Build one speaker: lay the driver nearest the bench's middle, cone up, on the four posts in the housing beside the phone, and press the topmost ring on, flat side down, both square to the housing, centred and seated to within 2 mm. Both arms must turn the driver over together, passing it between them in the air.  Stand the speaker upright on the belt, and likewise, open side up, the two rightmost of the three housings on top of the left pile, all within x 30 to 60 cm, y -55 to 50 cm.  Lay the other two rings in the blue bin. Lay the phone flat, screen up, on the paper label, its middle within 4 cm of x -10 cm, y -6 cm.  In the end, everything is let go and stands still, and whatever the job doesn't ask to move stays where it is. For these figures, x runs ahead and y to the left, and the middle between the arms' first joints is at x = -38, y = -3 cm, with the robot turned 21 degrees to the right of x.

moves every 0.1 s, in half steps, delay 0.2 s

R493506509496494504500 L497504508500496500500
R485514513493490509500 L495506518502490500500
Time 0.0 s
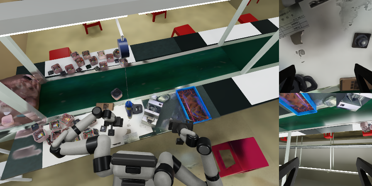C559 R562722337505562578400502505090e593734243 L456787349500600498400500506089e391726295

R481514519491488513500 L494508524502488500500
R481512519493488513500e512504533 L492510525502488500500e501476510
R487508513495492508500e508510528 L493506518500490500500e499466512
R485502509496492506500 L489498523502490500500
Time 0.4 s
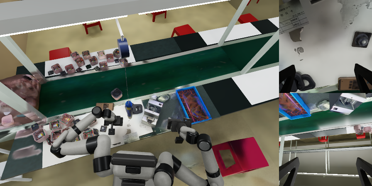C559 R559725341494567574400494497090e595733246 L456789351500600498400500500089e392726295

R485506513495490508500 L488498531504488500500
R481516515491488511500 L490508527502486498500
R481512517491488511500 L492508525502486498500e503488508
R487508511495492508500 L495506518502490498500e503482508
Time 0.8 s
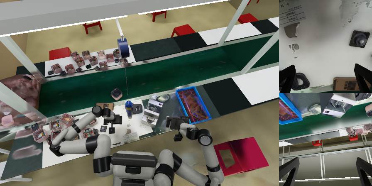C559 R555727344485569570401488491090e597733251 L453790355499600498400499494089e392723297

R487510511495492508460 L493502518502492500500
R483514511491490511460 L490502527504488500500
R481516515489490511470 L490508527502486500500
R479512517491490511491 L492510527502488500500
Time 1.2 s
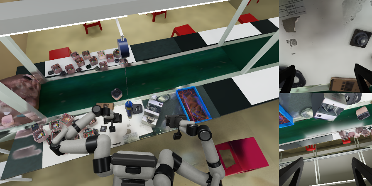C559 R552730346476572565403481485055e599730254 L452791357500600499401500487089e392722298

R487508511495494508500 L495506518502492500500e503492508
R489508509493494509500 L493506518502490500500e503486508
R483512511489492511500 L492502525502488498500
R481518515487490511500 L486504531504486500500
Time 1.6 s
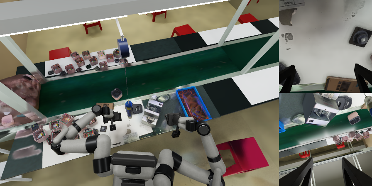C559 R549732348468574560405475481045e600728257 L452793360501600499402500482089e393723298

R479516513489490513500 L492506527502486500500
R489508509493496509500 L497504516502492498500
R488510507492496507500 L493506518502492498500
R485514511489494509500 L489506523502488500500
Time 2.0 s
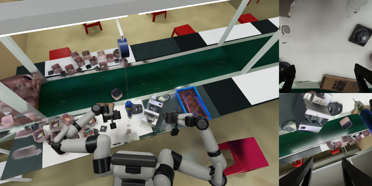C559 R545735350459576551409466477045e602724261 L450795363501600499403500475089e394723299

R479520511485492513500 L488508531502486500500
R481516511487492511500 L490506529502488500500
R483518509485492511500 L490506527504486500500e505498508
R483520509483494511500 L488506529504484500500e503496508
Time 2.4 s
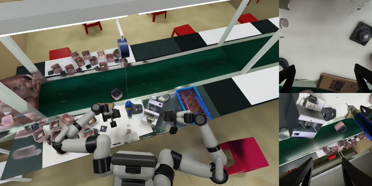C559 R541738352451576542413457476045e603720266 L449796367502600499405501468089e394725300

R481522511483494511500 L486506527502486500500
R482520507485494509500 L490506525502488500500
R484520507485496509500 L492506525502488500500
R482522505483496511500 L490508527502486500500
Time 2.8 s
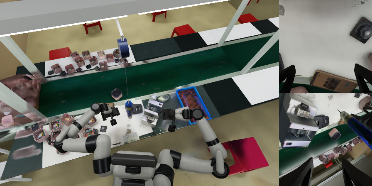C559 R537742354444577531417448477045e603715272 L447798371501600500409501459089e395726301

R480526505481496511500 L486508529502484500500
R486524503483496509500 L489506523502488500500
R486524503481498509500 L488506525504488500500
R486526501479498509500 L486506529504486500500
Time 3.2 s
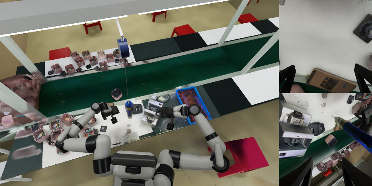C559 R534745355438576521422441480045e603711277 L446800374501600500412501453089e396728302

R482530499477498510500 L484508531502482500500
R486520499483498509500e494472526 L490504525502486500500e507496510
R486522497481500509500e494470526 L490504525502488500500e505496510
R484520499480500507500 L486506527502486502500
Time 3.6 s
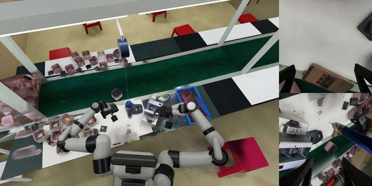C559 R531750356432573509427433489045e601706284 L443802379501600501417501444089e397730303

R480518499476500508500 L484508531504484500500
R492516501484502505500 L491504521502490500500
R492518495482502505500 L489504523502488500500
R487524493477504510500 L486504529504484500500
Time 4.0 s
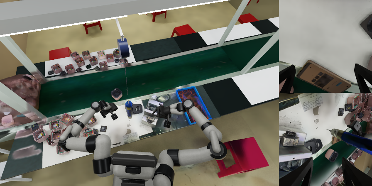C559 R529753356430572501428430496045e599702289 L442804381500600501421501439089e399730305

R487530493473504510500 L482506533504482502500
R487528489472506508500e484480533 L482506531502482502500
R489528487470508508500e482478531 L486508531502482500500
R491524489474508506500 L484504529502484502500
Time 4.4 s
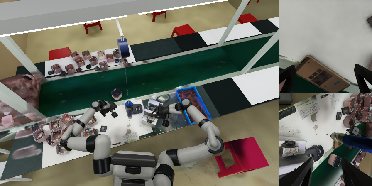C559 R527758356426567493432427509045e597700294 L440806386500600502427501431089e400732306

R489516493476508506500 L482504529502482502500e509496515
R497524492472512506500 L482504531502480502500e511496515
R497522490476510504500 L484502529502484502500
R499522486476510502500 L492504527502484500500
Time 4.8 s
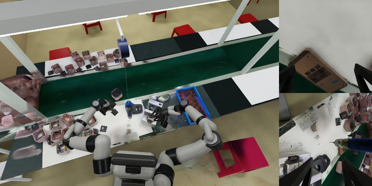C559 R525763354423562486436428527045e594697299 L437808390499600502436500423089e402734308

R499524484472514504500 L486506529502482500500
R501524486476512502500 L486506525502484502500
R499520482476512502500e487484515 L482502529504482502500
R501522478472514502500e487482515 L484500531504480502500
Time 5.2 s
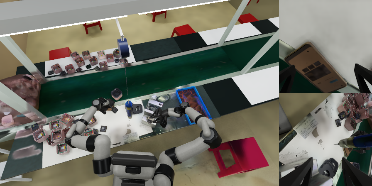C559 R525767352420557483442432544045e592695303 L435810394498600501444500417089e405736310

R501518482478512501500 L484500527502484502500
R501512486480514501500 L486500525500484502500e513494517
R503516482474518500500 L482502529502480502500e515494521
R503514484480514499500 L486500525502484502500
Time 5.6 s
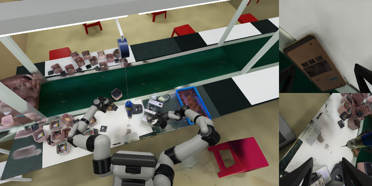C559 R525771349417553482449440562045e590693305 L432812399497600502455500410089e407737312

R501514482480514499500 L491504521500486502500
R503516482474520500500 L487506523500482502500
R503514482480514499500 L487502521502484502500
R501510480480512499500 L487500521502484502500
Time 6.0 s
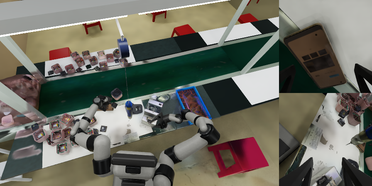C559 R526774346415550485458452577045e589691306 L430813402496600501466499406089e410738315

R503510478476518500500 L482498525502480504500
R503512478480514497500 L483498521502484502500
R501508480482514499500 L489498519502486502500
R501506482480518499500e507492485 L487498521502484502500e515488519
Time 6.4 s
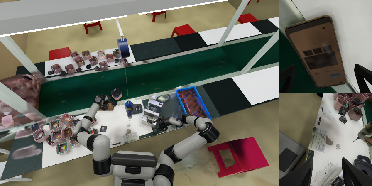C559 R527777342413548487466463587045e587689307 L427815405494600501476499403089e413739318

R503510478480516499500e511496483 L485498519500484504500e515486519
R499502480482516501500 L489496519502486504500
R501500484484516499500 L495500516502488502500
R499500482484514499500 L493504513502488502500
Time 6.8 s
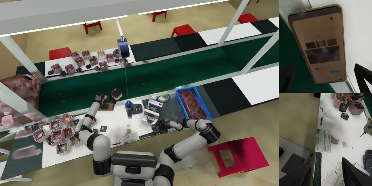C559 R527778339413548490475474593045e588687306 L425815407492600499485498401089e415738320

R499500486488512499500 L491502513502490502500
R501502484488512499500e507492485 L491498515502490502500
R501500486488512499500e509492483 L489496517502490502500
R499496490490512501500 L491496515502490502500
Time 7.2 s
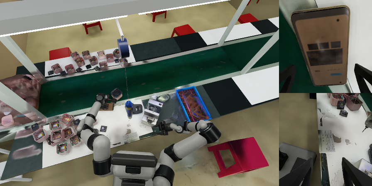C559 R528779336413549495485484598045e587684305 L424817408491600498492497400089e418739322

R499496490492510501500 L491496513502492502500
R499498490492512501500 L493496513502492502500
R499500492492510501500 L491496511502492502500
R500498494494510500500 L493498511502494502500e507488510
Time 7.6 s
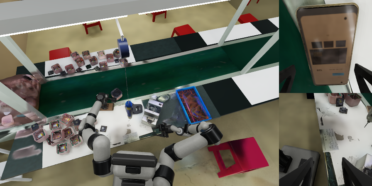C559 R528779334413549497491489599045e587682303 L424817409491600497496497400089e420739323

R502498494494510500500 L493502509e507488510
R499498492492512501500 L495504508
R502498494492512499500 L500508506502498500500
R502498494494512498500 L500508506
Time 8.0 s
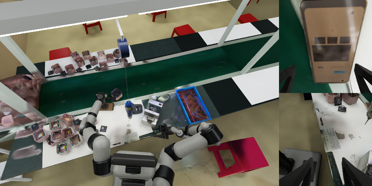C559 R528779332413549501498494600045e587681303 L422818411489599497500497400089e422738325

R502498496494512498500e507492485 L499506508502496500500
R500498494494510500500e509494483 L495506508
R496494498496506502500 L495500510
R496496496 L495494510
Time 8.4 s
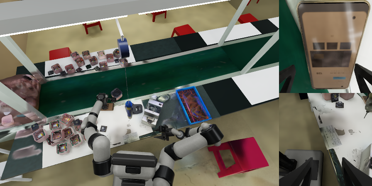C559 R530779331414551505504498600045e586679302 L423821410490599496502496400089e423738325

R498498496 L497492510
R498500496 L497492508
R496498496 L497494508
R496498496 L494494506
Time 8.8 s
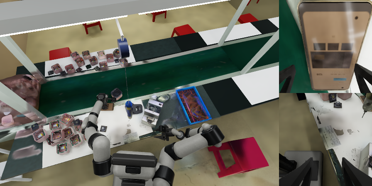C559 R530779331414551506506499600045e587678301 L423821410490599496502496400089e424738326

L496494506
L498496504
hold
hold
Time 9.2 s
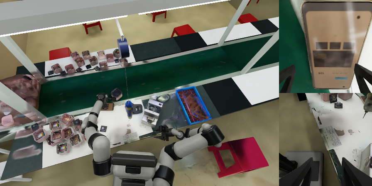C559 R529779331414551506506499600045e587678301 L422820411490599497502497400089e424738326

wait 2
L501504488502502500500
L503506478502506502500
L502510472
L498526472
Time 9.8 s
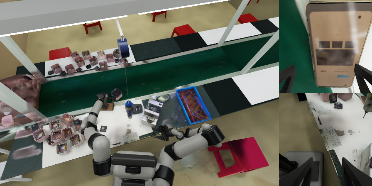C559 R529779331414551506506499600045e587678301 L423818412490599500500500400089e423738325

L501530482
L503524490
L503524490
L505520492
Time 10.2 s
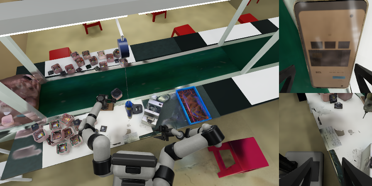C559 R529779331414551506506499600045e587678301 L422821409489599500499500400089e420739323

L505518492
L504514494498502498478
L504512494498502498478
L503512492498500500488
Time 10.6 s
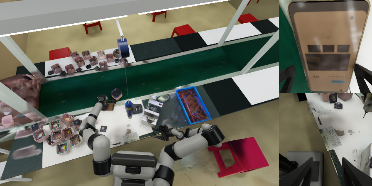C559 R529779331414551506506499600045e587678301 L422822409489599500499500400085e421740323

L505512492
L503510492
L504508494
L500494494
